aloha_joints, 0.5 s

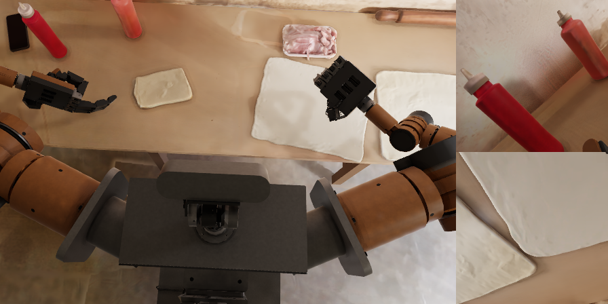R joints 95 -43 48 95 -110 -28 -62, 449 -360 78, 37 -22 -90, -92 -23 -32, 19, tips -96 -79 144, -91 -105 140, -58 -111 139, -37 -90 42, -19 -109 34. L joints -69 -53 -155 93 -109 -126 -16, 432 519 115, 93 1 -36, 1 -100 0, 151, tips -94 46 167, -184 208 115, -159 231 111, -37 91 43, -19 109 35. Camera -147 -21 1189, 30 1 -95, 5 -100 1
[-1.211, -0.931, -2.697, 1.627, -1.903, -2.198, -0.274, 1.00, -0.094, 0.046, 0.167, -0.184, 0.208, 0.115, -0.159, 0.231, 0.111, -0.037, 0.091, 0.043, -0.019, 0.109, 0.035, 1.657, -0.757, 0.845, 1.657, -1.916, -0.487, -1.086, 0.12, -0.096, -0.079, 0.144, -0.091, -0.105, 0.140, -0.058, -0.111, 0.139, -0.037, -0.090, 0.042, -0.019, -0.109, 0.034]

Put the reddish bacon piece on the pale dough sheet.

[-1.211, -0.931, -2.697, 1.627, -1.903, -2.198, -0.274, 1.00, -0.094, 0.046, 0.167, -0.183, 0.207, 0.116, -0.159, 0.231, 0.111, -0.037, 0.091, 0.043, -0.019, 0.109, 0.035, 1.359, -0.617, 0.766, 1.794, -2.117, -0.746, -1.018, 0.12, -0.096, -0.079, 0.144, -0.091, -0.105, 0.140, -0.058, -0.111, 0.139, -0.038, -0.091, 0.042, -0.019, -0.109, 0.035]
